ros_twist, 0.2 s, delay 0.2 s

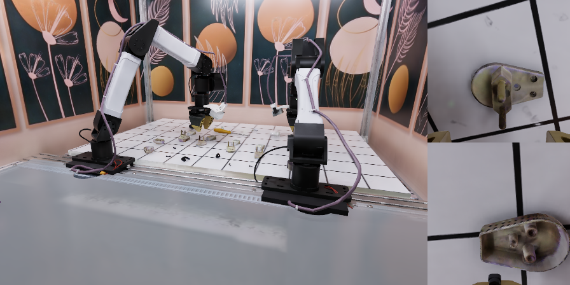R 470 -261 59, 0 0 -100, 100 -7 0, 4. L 313 87 72, 1 0 -100, -97 25 -1, 40. Camera -599 -283 295, 91 32 -28, 33 -94 0

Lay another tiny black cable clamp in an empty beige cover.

right_twist: {linear: {x: 0.000, y: 0.000, z: 0.000}, angular: {x: 0.00, y: 0.00, z: 0.00}}
right_gripper: {position: 0.000}
left_twist: {linear: {x: -0.002, y: 0.000, z: -0.001}, angular: {x: 0.00, y: 0.00, z: 0.00}}
left_gripper: {position: 0.040}
